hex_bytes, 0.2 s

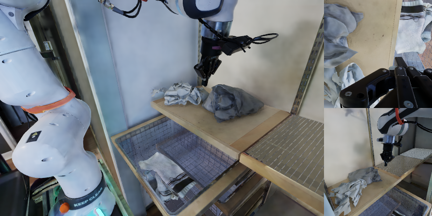R 150 202 590, -9 98 19, -80 4 -60, 0. Camera 415, -3 45 89, 100 8 0

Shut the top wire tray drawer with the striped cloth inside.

7588D38207F97F9808FFF
